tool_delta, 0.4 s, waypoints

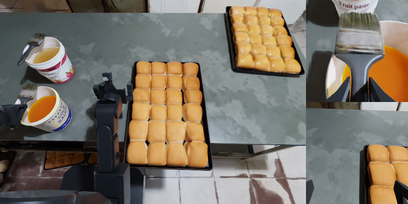R -156 550 369, 1 36 93, 100 -2 -1, 99. L -544 582 280, 3 64 77, 100 -1 -3, 22. Camera 754, -1 89 46, 100 1 0

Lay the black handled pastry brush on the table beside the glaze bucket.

L537464488502501500478
